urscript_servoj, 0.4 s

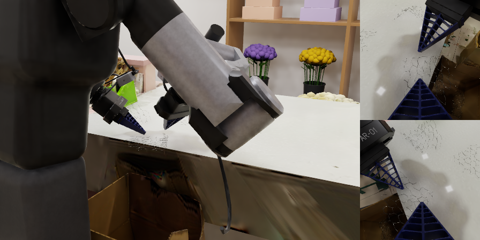R joints -25 -41 25 -121 -63 69 -115, 344 -30 46, 22 69 -69, 95 -30 0, 0. L joints -11 51 -37 -131 41 42 92, 314 26 30, 42 -70 -58, -85 -53 2, 0. Camera -507 -697 400, 77 56 -30, 59 -81 0
servoj([-0.4377, -0.7122, 0.4306, -2.1034, -1.1028, 1.2130, -2.0064]) # right
rq_move(255) # right
servoj([-0.1976, 0.8893, -0.6377, -2.2808, 0.7159, 0.7266, 1.5971]) # left
rq_move(255) # left

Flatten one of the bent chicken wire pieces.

servoj([-0.4412, -0.7351, 0.4478, -2.1151, -1.1300, 1.1850, -2.1480]) # right
servoj([-0.2793, 0.9255, -0.6703, -2.2343, 0.8294, 0.7101, 1.6637]) # left
